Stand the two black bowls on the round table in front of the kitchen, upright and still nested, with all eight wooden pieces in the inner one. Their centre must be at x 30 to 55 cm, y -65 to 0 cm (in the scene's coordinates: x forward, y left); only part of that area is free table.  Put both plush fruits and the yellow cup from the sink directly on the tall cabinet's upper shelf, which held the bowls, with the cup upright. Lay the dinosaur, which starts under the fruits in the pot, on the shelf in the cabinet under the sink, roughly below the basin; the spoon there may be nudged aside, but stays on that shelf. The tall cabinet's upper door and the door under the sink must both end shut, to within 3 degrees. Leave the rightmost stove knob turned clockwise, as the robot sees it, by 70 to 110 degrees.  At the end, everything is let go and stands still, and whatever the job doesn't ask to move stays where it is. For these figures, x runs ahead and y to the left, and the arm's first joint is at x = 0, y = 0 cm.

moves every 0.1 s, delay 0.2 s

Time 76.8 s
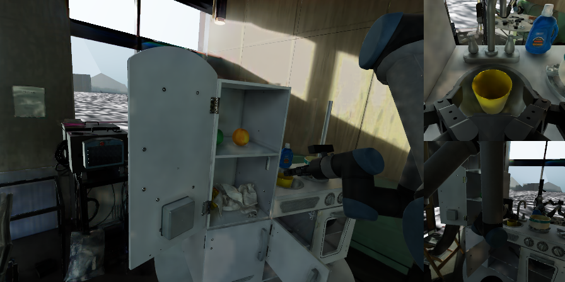C512 R589565446467547582593500538085

R498504503
R496508507
R495512511
R494512511
R494514512
R493515513
R492516514
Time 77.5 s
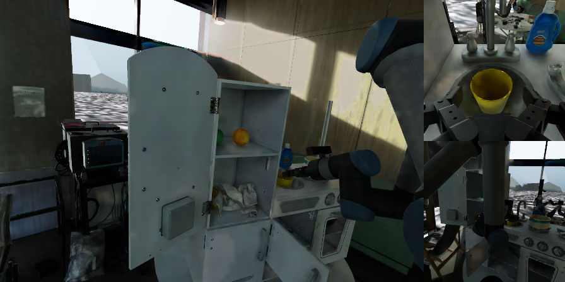C512 R588568448467547582593500537085

R493514512
R492513513
R492513515
R492511514
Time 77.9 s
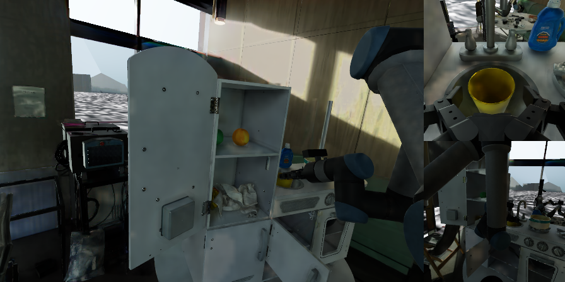C512 R587571451467547582593500537085

R492511516
R492510517
R493507513500500500485
R495505509500500500485
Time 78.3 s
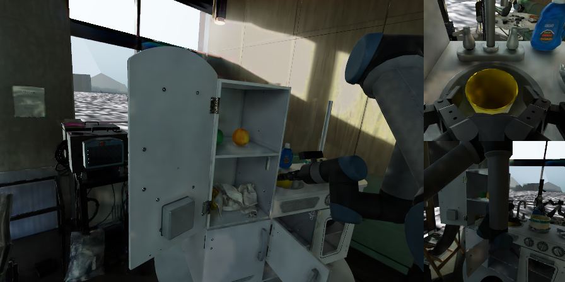C512 R585574455467547582593500537085

R496503505500500500485
R497502503
R498502501
R498502500
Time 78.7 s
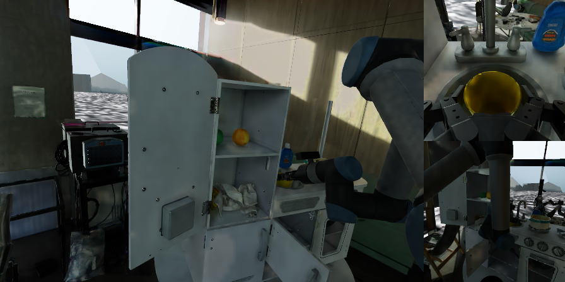C512 R584575457467546582593500537075

R498501500
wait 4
R500501499499500500488
hold
hold
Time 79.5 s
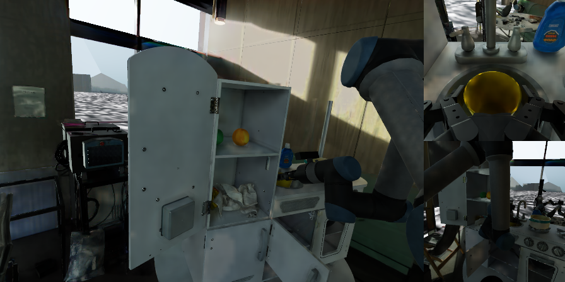C512 R584575457467546582593500537075

hold
R500495499
R500489499
R500483499
R500482499
R500479500
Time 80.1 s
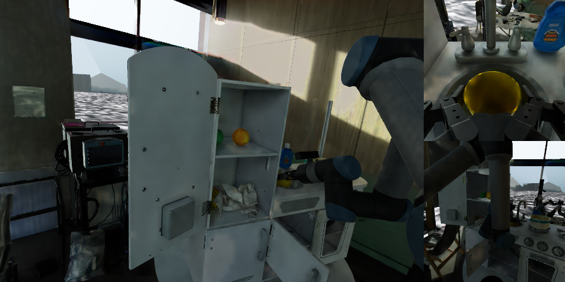C512 R584574457467547582593500537075

R500477500
R500474500
R500477500
R500475500
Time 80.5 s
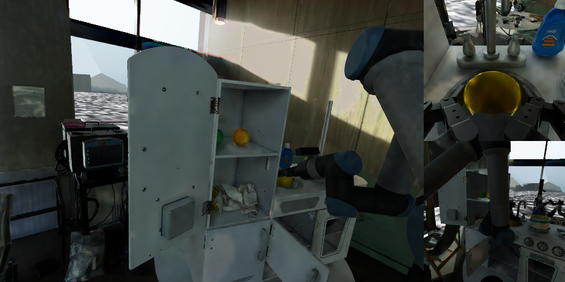C512 R584570457467548582593500537075

R500475500
R500473500
R500476499
R500475499
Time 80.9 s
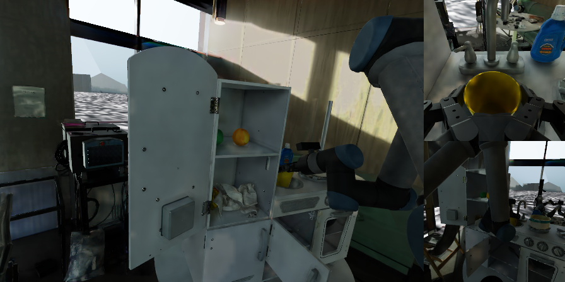C512 R584565457467548581593500537075

R500475499
R501473499
R501477500
R501482500
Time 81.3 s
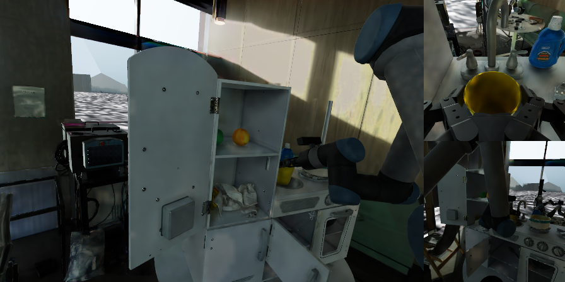C512 R584560457467548581593500537075

R501487500
R500491499
R500493499
R500495499
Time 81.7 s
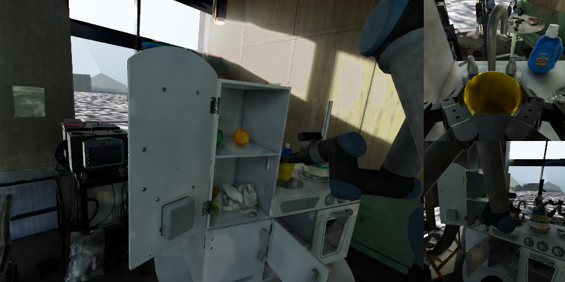C512 R584557457467548582593500537075

R501497500
hold
hold
hold
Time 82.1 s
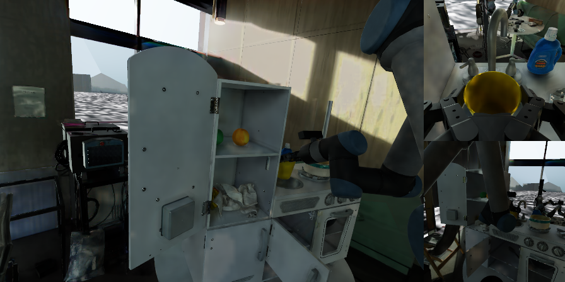C512 R584555457467547582593500537075

hold
R504496492499502501490
R515485469494507505490
R526474439489514509490
R535468409485520513490
R535470393483523514490
R529478402485521513490
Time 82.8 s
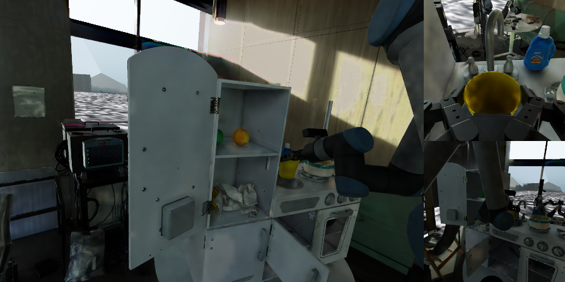C512 R588551449470550581595506531075

R519487427489515509490
R511494454493510506490
R506498475496505503490
R503500488498503501490
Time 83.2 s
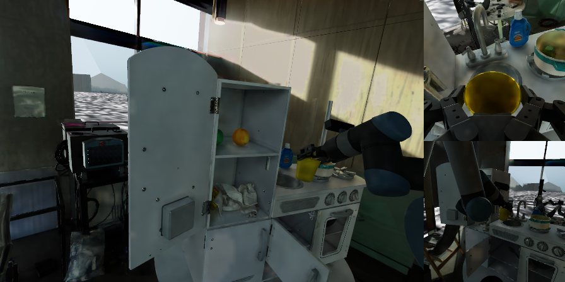C512 R594546427478557579597518514075

R502501494
R501501497
hold
hold
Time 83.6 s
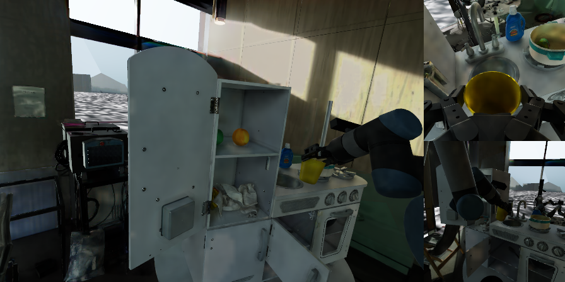C512 R595545424479558579597519512075

hold
R488490497502498501490
R461466485507494501490
R427435466513490503490
